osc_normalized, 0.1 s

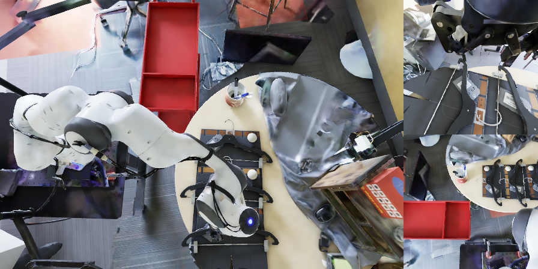R 575 -294 157, -33 -6 -94, -23 97 2, 88. Camera 559 -212 1197, 0 24 -97, 100 0 0

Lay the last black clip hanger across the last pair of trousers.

[0.000, 0.000, 0.000, 0.000, 0.000, 0.000, -0.99]
